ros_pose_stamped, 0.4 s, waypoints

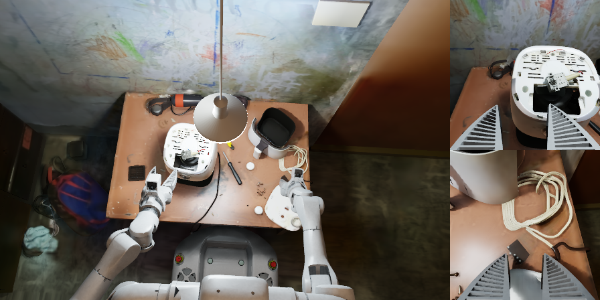R 485 -254 34, 43 -1 -90, -6 -100 -1, 49. L 424 263 309, 77 -2 -64, -3 -100 1, 68. Camera 67 34 1616, 33 1 -94, 6 -100 2
right_pose: {position: {x: 0.4848, y: -0.2539, z: 0.0338}, orientation: {x: 0.975, y: -0.032, z: 0.220, w: 0.000}}
right_gripper: {position: 0.0494}
left_pose: {position: {x: 0.4238, y: 0.2627, z: 0.3086}, orientation: {x: 0.906, y: -0.011, z: 0.422, w: 0.008}}
left_gripper: {position: 0.0677}

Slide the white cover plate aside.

right_pose: {position: {x: 0.4607, y: -0.2340, z: 0.0326}, orientation: {x: 0.973, y: 0.073, z: 0.217, w: -0.019}}
right_gripper: {position: 0.0501}
left_pose: {position: {x: 0.4240, y: 0.2627, z: 0.3086}, orientation: {x: 0.906, y: -0.011, z: 0.423, w: 0.008}}
left_gripper: {position: 0.0685}
